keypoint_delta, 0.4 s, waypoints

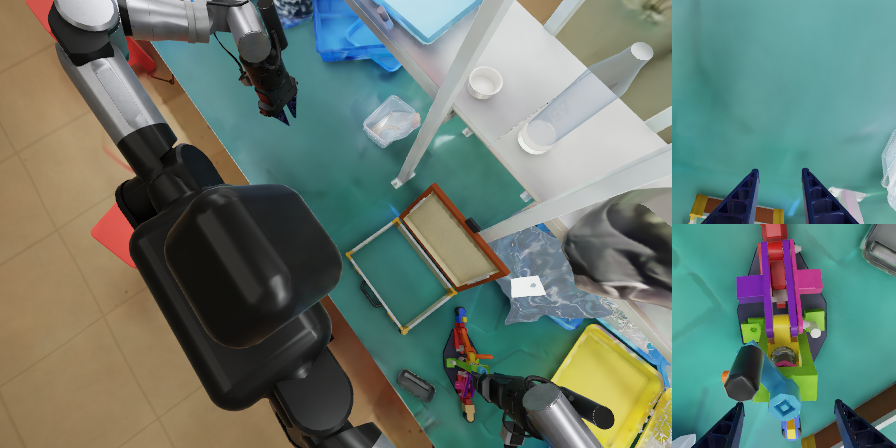R 378 873 -194, 0 100 0, -100 0 7, 56. L -134 805 495, 14 99 -10, 58 0 82, 29. Camera 1044, 0 97 23, 100 0 0

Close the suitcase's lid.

R500476502473499502526499499 L500500500503500504498500496
